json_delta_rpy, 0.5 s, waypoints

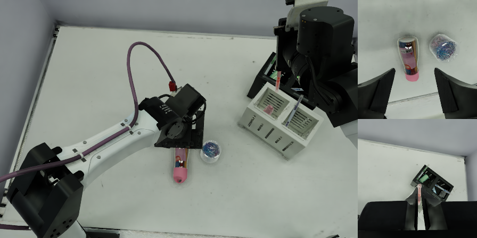R 426 -157 356, 89 3 -45, 12 -98 18, 6. L 280 49 93, 28 -19 -94, -5 -98 19, 76. Camera 20 51 845, 41 2 -91, 6 -100 1

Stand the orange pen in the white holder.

{"right": {"position": {"x": -5.4, "y": -10.4, "z": -36.0}, "rotation": {"roll": 5.7, "pitch": -3.5, "yaw": -4.6}, "grip": 0.00}, "left": {"position": {"x": 1.7, "y": 4.1, "z": -4.0}, "rotation": {"roll": 2.3, "pitch": -0.2, "yaw": 0.9}}}
